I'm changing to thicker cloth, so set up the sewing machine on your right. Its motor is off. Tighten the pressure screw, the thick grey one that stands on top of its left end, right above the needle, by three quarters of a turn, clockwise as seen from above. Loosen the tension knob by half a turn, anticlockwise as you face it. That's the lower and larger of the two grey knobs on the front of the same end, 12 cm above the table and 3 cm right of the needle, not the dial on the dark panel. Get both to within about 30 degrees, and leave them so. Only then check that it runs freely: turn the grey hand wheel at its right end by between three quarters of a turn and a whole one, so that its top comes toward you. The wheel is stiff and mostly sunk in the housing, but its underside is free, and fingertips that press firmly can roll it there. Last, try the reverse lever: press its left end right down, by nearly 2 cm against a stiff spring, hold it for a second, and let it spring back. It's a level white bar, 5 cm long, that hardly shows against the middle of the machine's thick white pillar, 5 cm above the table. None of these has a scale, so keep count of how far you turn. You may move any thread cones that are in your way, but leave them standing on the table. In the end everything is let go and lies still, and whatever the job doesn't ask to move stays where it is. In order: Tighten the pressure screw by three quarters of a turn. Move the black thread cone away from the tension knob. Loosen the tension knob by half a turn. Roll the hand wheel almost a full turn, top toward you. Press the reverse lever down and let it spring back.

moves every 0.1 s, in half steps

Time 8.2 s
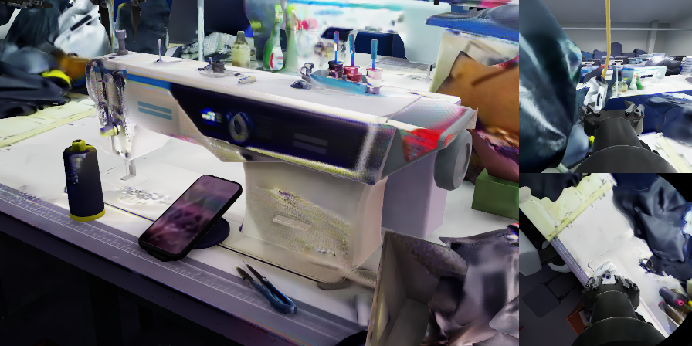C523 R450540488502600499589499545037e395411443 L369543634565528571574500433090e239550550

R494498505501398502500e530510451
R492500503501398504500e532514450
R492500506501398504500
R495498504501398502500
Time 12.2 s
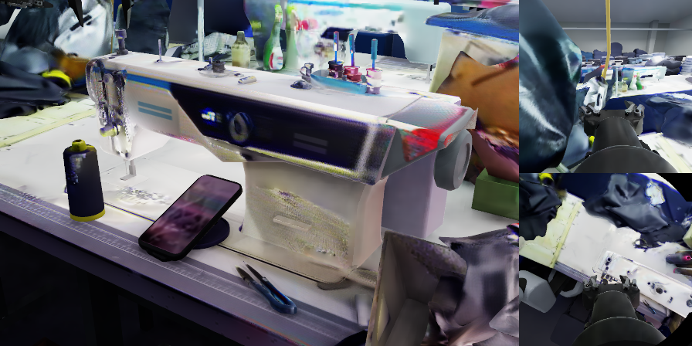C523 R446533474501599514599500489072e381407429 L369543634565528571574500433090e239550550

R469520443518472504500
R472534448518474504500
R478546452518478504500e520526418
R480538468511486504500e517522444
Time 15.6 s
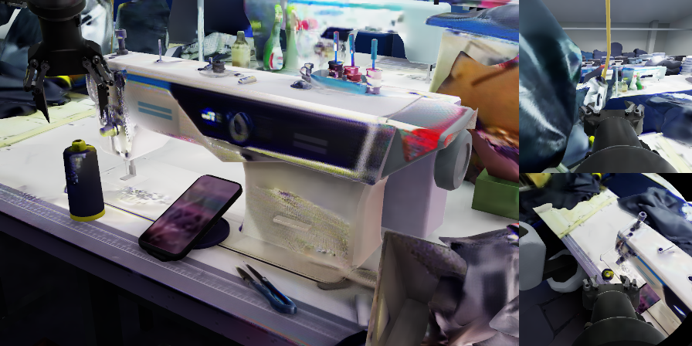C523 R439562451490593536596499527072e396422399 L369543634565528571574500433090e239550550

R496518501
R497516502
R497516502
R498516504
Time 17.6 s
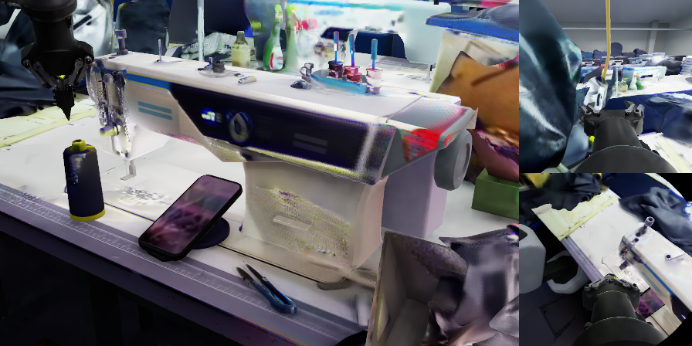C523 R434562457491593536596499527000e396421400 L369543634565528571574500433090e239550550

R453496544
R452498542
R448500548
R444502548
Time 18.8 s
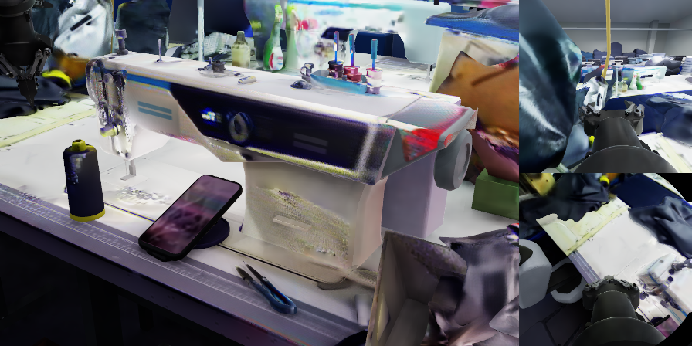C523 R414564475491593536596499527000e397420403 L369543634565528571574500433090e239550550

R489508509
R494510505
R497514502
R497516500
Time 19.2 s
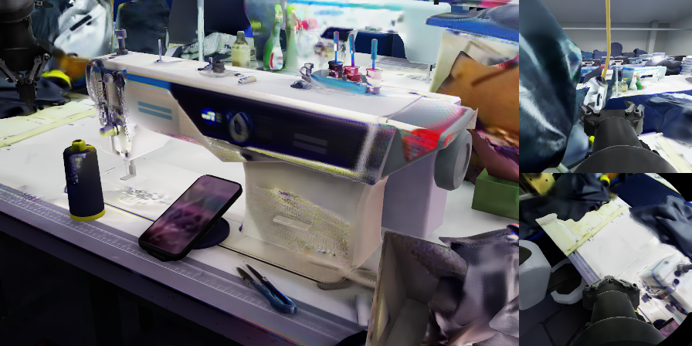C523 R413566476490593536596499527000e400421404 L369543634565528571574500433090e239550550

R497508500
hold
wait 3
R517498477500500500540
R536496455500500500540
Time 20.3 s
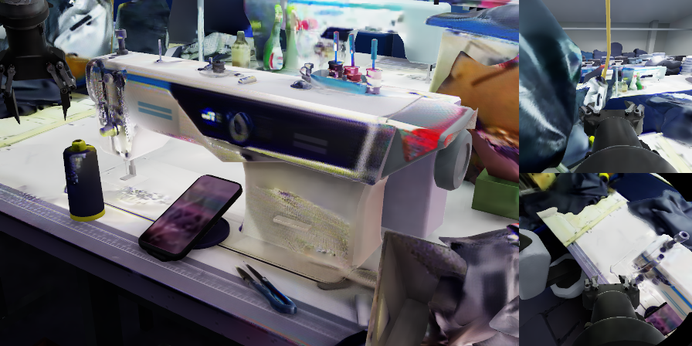C523 R423566463489593536596500528070e397421403 L369543634565528571574500433090e239550550

R550502456500502497511
R548506458
R546506462
R528504478
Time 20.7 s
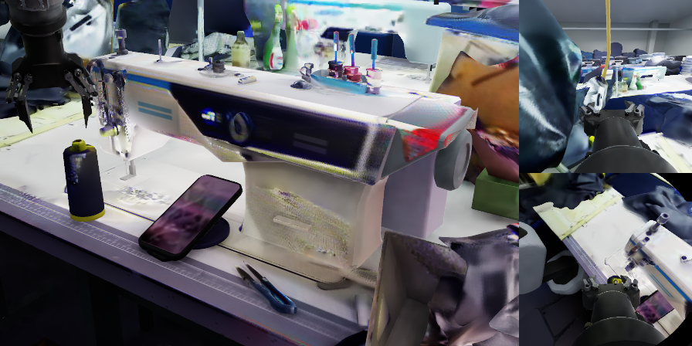C523 R432567456490593536596499528076e399422401 L369543634565528571574500433090e239550550

R524504482
R522504480
R524504479
R518504484
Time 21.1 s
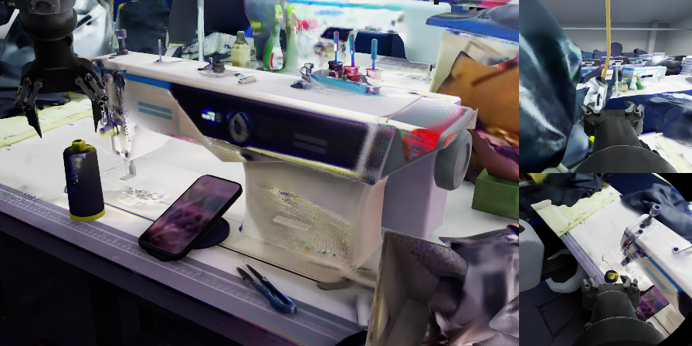C523 R436568452491593536596499528076e400423401 L369543634565528571574500433090e239550550

R515504486e509500508
R513502487e509500508
R513502487
R511502489
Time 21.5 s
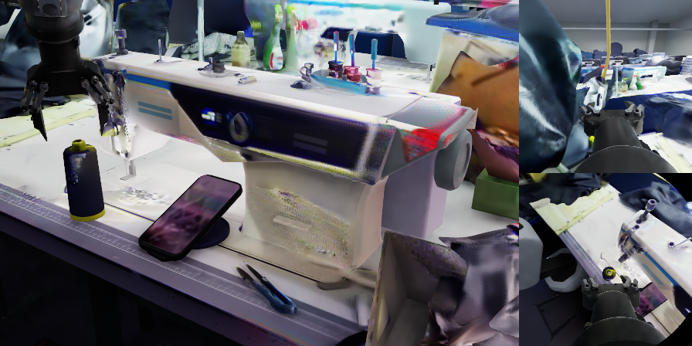C523 R438568450491593536596499528076e401423402 L369543634565528571574500433090e239550550

R510504490
R507502492
R504500495
R502500499
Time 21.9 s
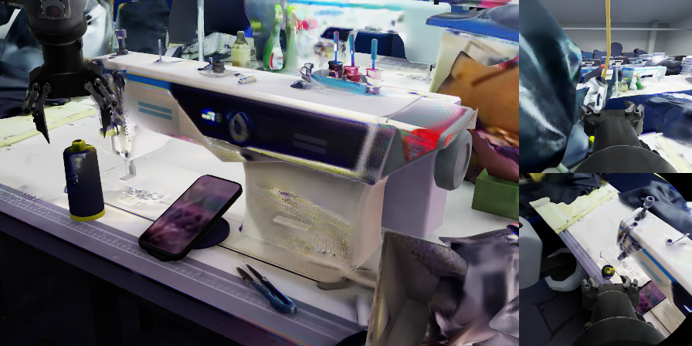C523 R440568449491593536596499528076e402424402 L369543634565528571574500433090e239550550

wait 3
R498518507
R495536514
R492540516
R493534513
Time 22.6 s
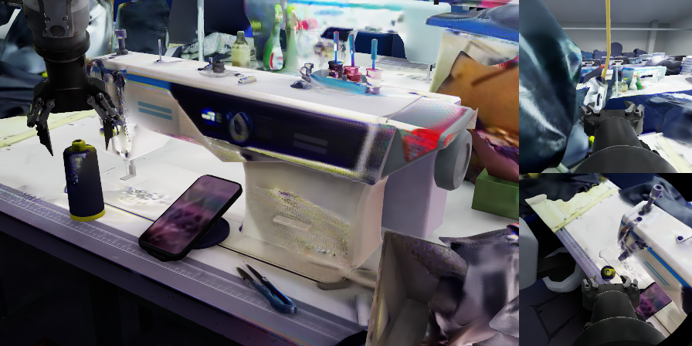C523 R439575451491593536596499528076e407427401 L369543634565528571574500433090e239550550

R496526511
R498514507
R498512507
R499514506
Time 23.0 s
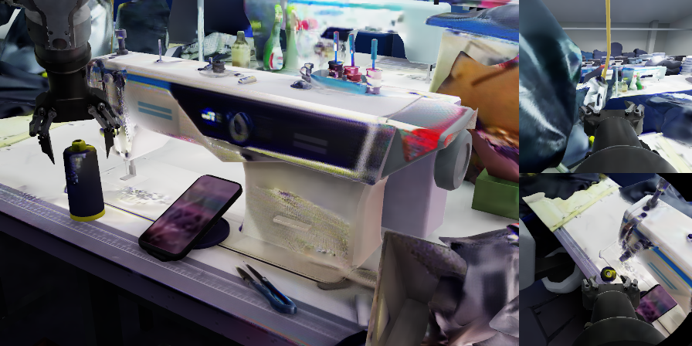C523 R439578453490593536596499528076e410430401 L369543634565528571574500433090e239550550

R496514505
R499514506
R498514507
R499514506
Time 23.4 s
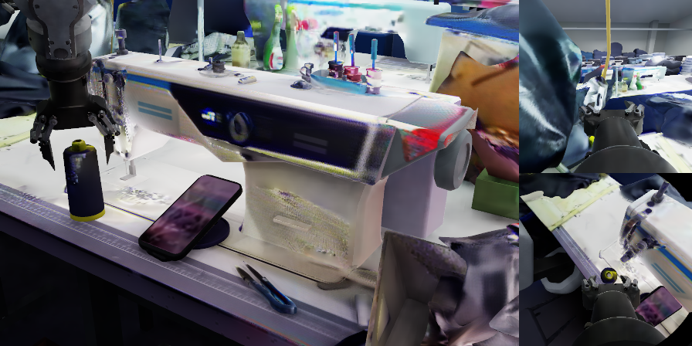C523 R438581454490593536596499528076e412432401 L369543634565528571574500433090e239550550

R500508503
hold
hold
hold
hold
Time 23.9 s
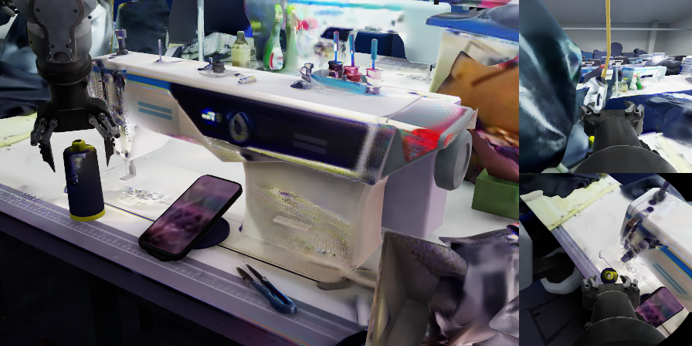C523 R438582454490593536596499528076e413433401 L369543634565528571574500433090e239550550

R500500500500500500460
R500500500500500500460
R500500500500500500460
R500500500500500500460
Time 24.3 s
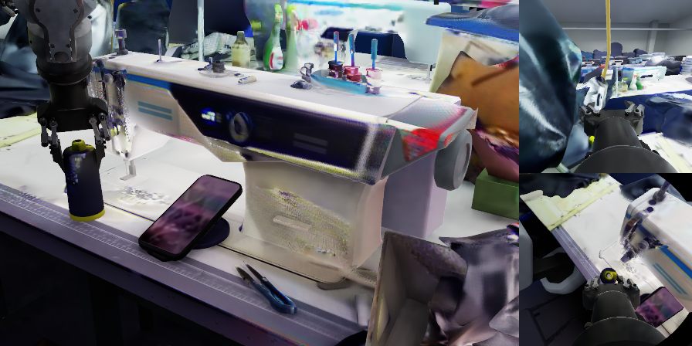C523 R438582454490593536596499528050e413432401 L369543634565528571574500433090e239550550

R500500500500500500460
R500500500500500500460
R492484509
R484468515
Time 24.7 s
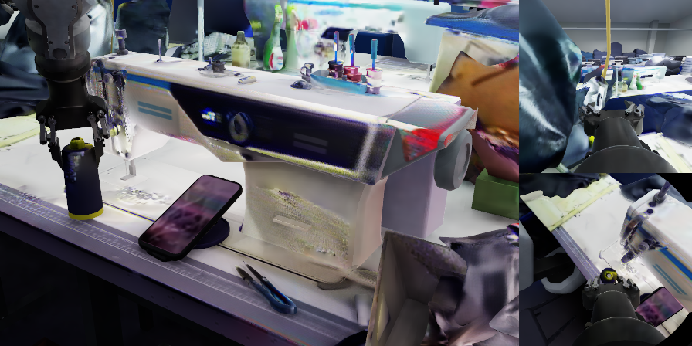C523 R437580455490593536596499528050e412431401 L369543634565528571574500433090e239550550

R463472534
R449486545
R452492542
R453496541
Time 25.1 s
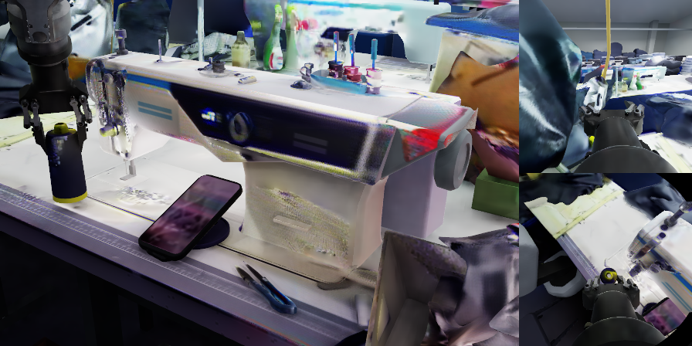C523 R429578462491593536596499528050e409429402 L369543634565528571574500433090e239550550

R450498546
R441498548
R447500543
R455502537e513504510
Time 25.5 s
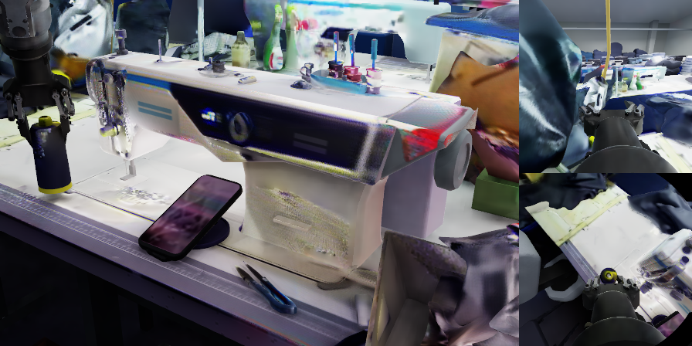C523 R420578471491593536596499528050e411430402 L369543634565528571574500433090e239550550

R463502531e513504513
R469502522
R478500514
R484504512
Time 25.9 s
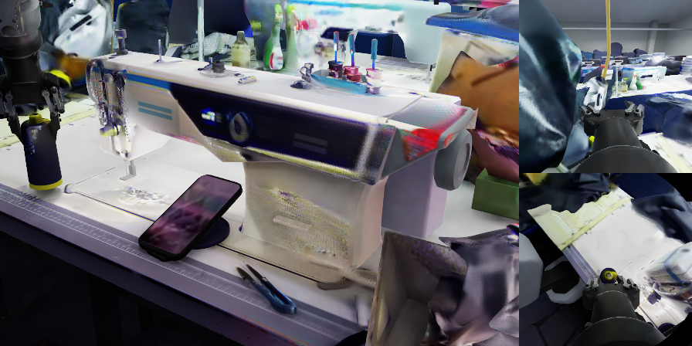C523 R415578474491593536596499528050e413430403 L369543634565528571574500433090e239550550

R489508511
R486510511
R488506507
R492508503
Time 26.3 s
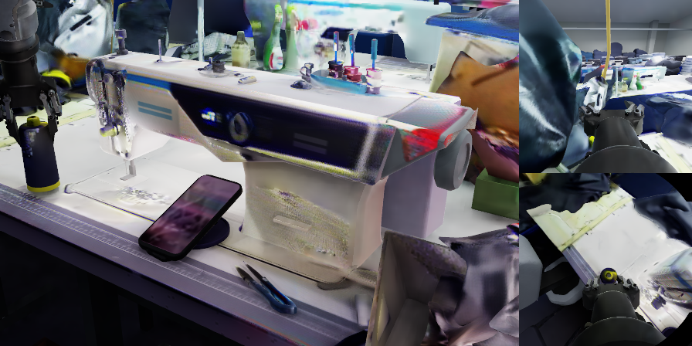C523 R413580476491593536596499528050e415433403 L369543634565528571574500433090e239550550

R497512502
R498514501
R500508500
hold
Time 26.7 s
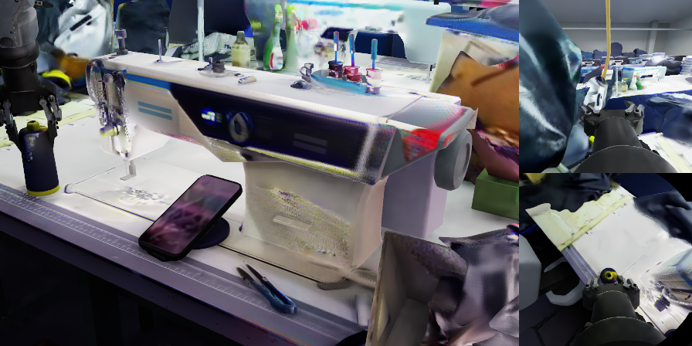C523 R413582476490593536596499528050e417434403 L369543634565528571574500433090e239550550

hold
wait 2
R500502500498500501528
R500500500498500501528
R500500500500502500524
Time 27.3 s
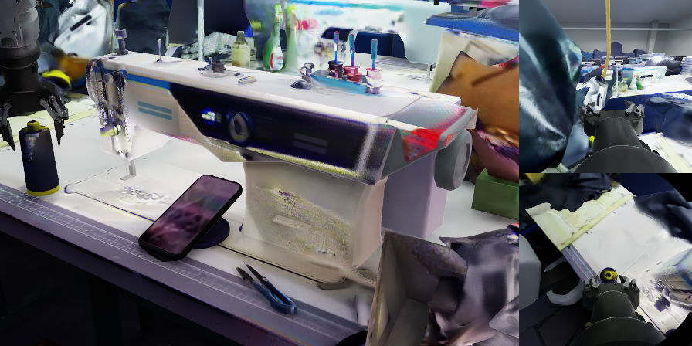C523 R413582476490593536596499528072e416434404 L369543634565528571574500433090e239550550

R500498500500500500508
R503460485501500502500
R510422470
R521424466509508495469
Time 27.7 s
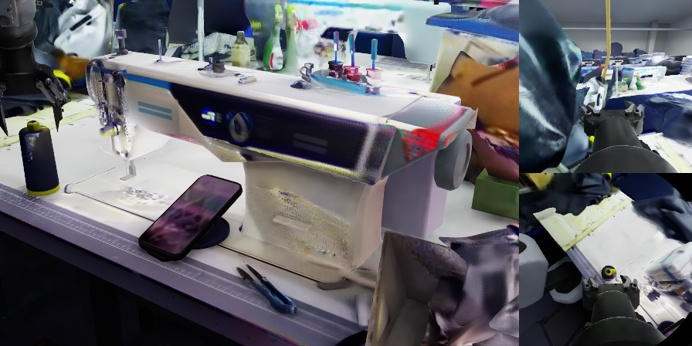C523 R414572472490592538596499527072e406426402 L369543634565528571574500433090e239550550

R521442468516512495469
R520464467520516497478
R525478470526520495494
R525484470529522495500
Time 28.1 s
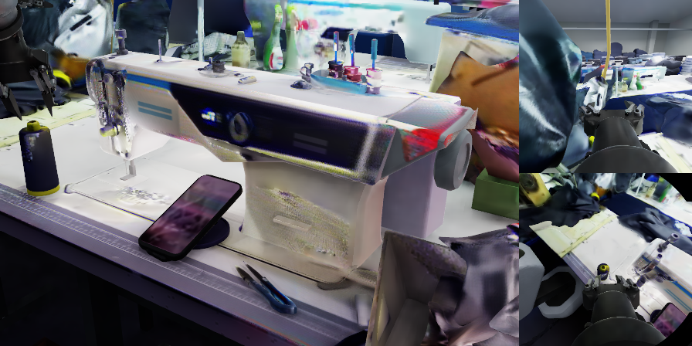C523 R419565467498584554598492516046e392422396 L369543634565528571574500433090e239550550

R524484469530522497500
R528486468529522495500
R531488468528522496500
R528488471529522498500
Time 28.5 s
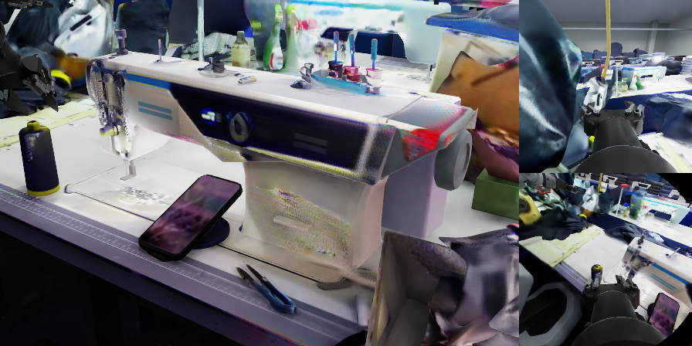C523 R424561462510570571599487499046e388426388 L369543634565528571574500433090e239550550

R528488468529522495500
R526494472529520495500e473558422
R526500478530520497500e468572413
R525506490532522495500
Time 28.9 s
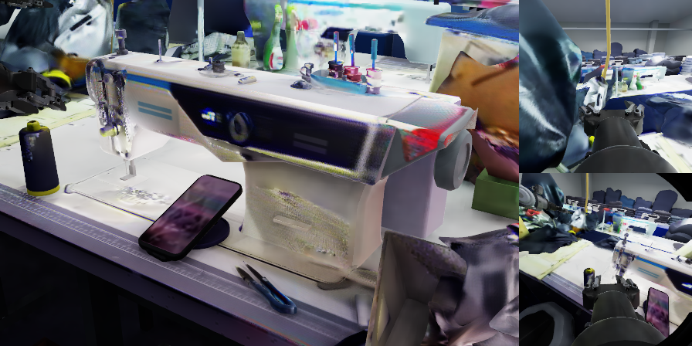C523 R429559457523552582597486482046e384438374 L369543634565528571574500433090e239550550

R522518493529522495500
R515522496530520497500e492600431
R518524497530520497500e451624414
R522522498532520495500
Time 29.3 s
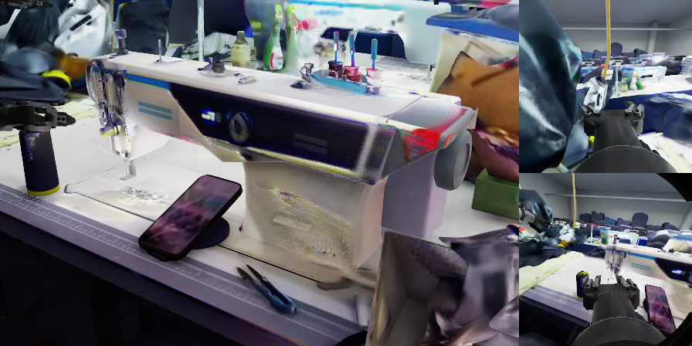C523 R433563457536532588593489465046e380458360 L369543634565528571574500433090e239550550

R522522498532520495500
R520522497529520495500e408642450
R517518499525518496500e411626467
R514514499520514497500
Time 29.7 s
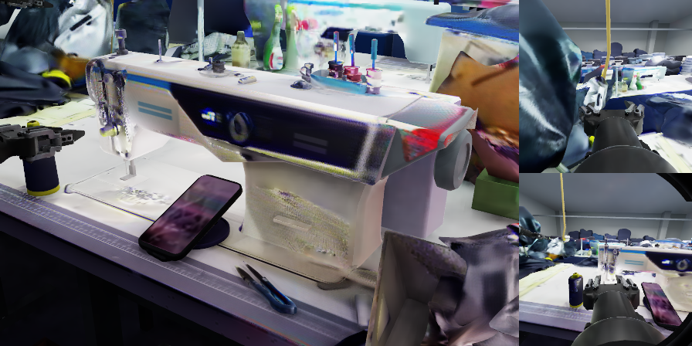C523 R436567457548513587588494452046e365484351 L369543634565528571574500433090e239550550

R507508499512506499500
R507510499509506498500e449560499
R510510497513510497500e433576501
R513510497516512498500
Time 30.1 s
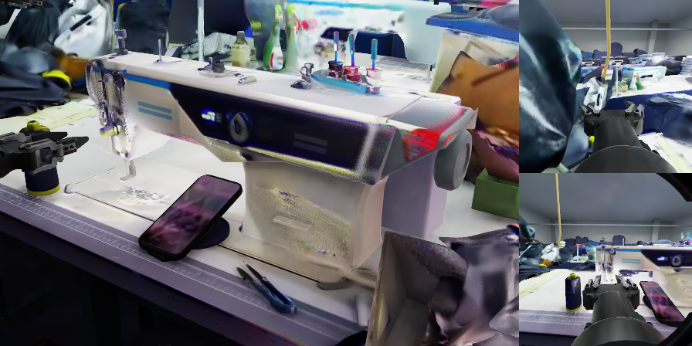C523 R438569457553505585585497447046e356497351 L369543634565528571574500433090e239550550

R512512499516510498500
R506508498534506537500e494532505
R503504498553504575500e522500498
R498502501559500589500
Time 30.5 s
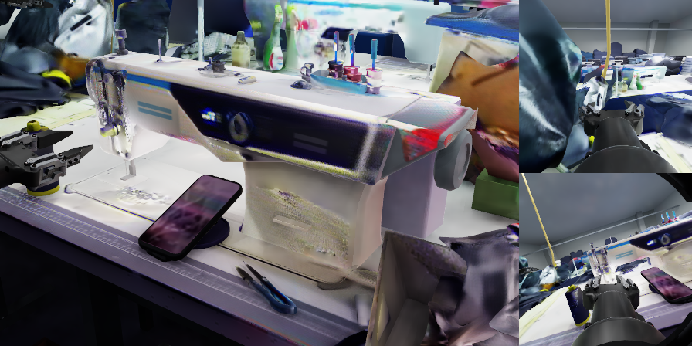C523 R439570456557500582576539448046e355503352 L369543634565528571574500433090e239550550

R496502501561498592500
R496500501561498592500e497504500
R497500502557498587500e490508500
R503496500559502583500
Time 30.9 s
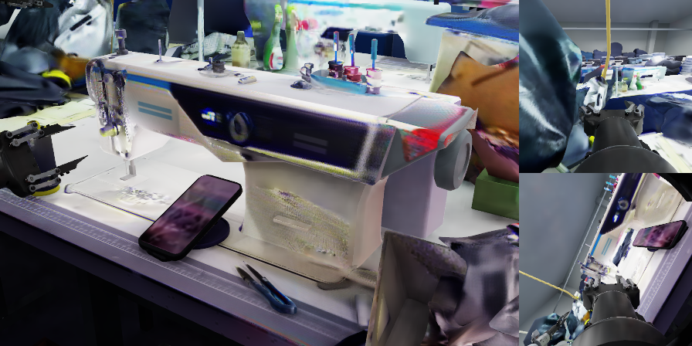C523 R439570456556501583528594480046e357502351 L369543634565528571574500433090e239550550

R501496502558500584500
R497500502531498547500
R496500501506498508500
hold
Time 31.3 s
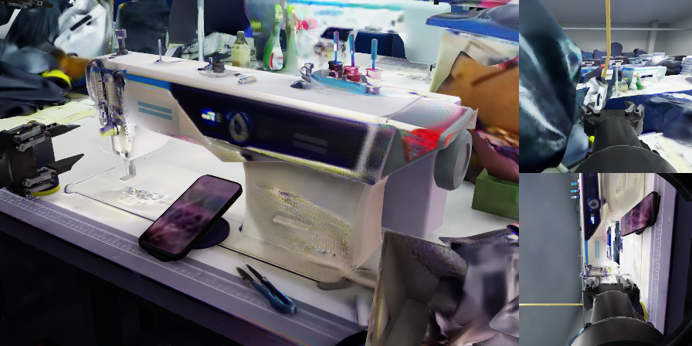C523 R439570456555501583500600499046e359501351 L369543634565528571574500433090e239550550

hold
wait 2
R513500520
R523500536
R525496539
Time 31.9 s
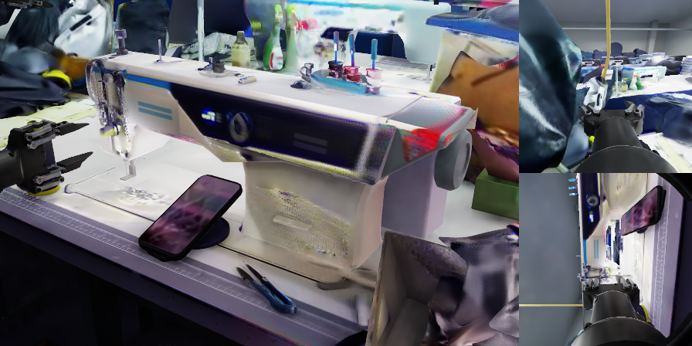C523 R441570461555501583500600499046e361504352 L369543634565528571574500433090e239550550

R516498523
R513498520
R512500519
R512498519
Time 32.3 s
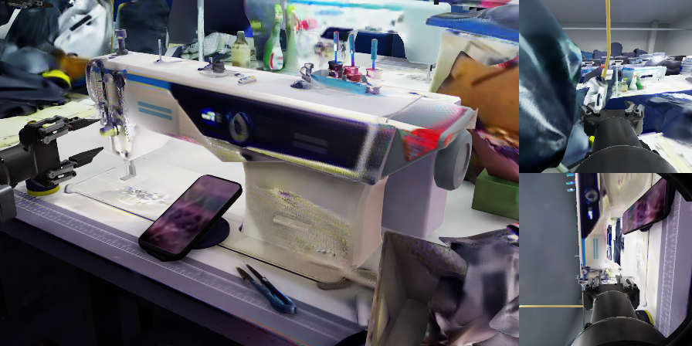C523 R444570465555500583500600499046e364507352 L369543634565528571574500433090e239550550

R508500514
R507498512
R509500511
R510498513
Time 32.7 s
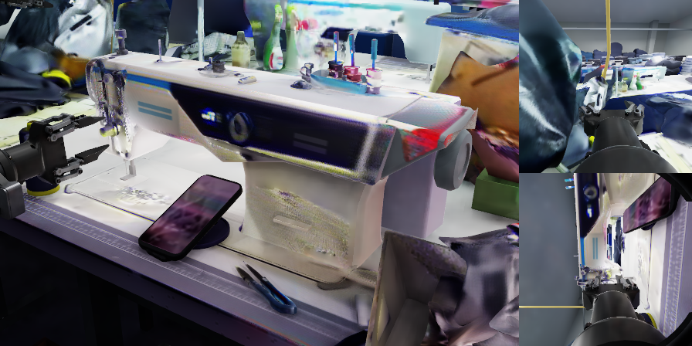C523 R446570467555500583500600499046e365509352 L369543634565528571574500433090e239550550

R510500513
R506500508501502502460
R502500503501502502460
R501500502500500500466
